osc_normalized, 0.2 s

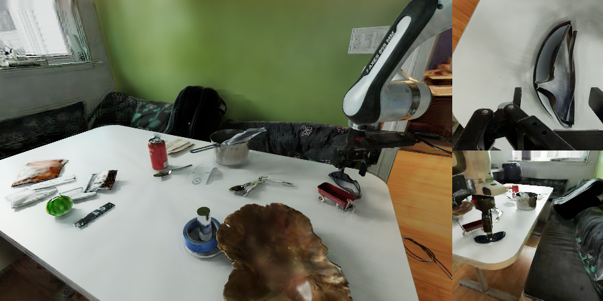R 463 -130 44, 1 -1 -100, 55 84 0, 75. Camera 242 568 439, 71 -56 -43, -63 -77 -3

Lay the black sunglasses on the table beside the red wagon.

[0.003, -0.002, 0.220, 0.000, 0.000, 0.000, -0.67]
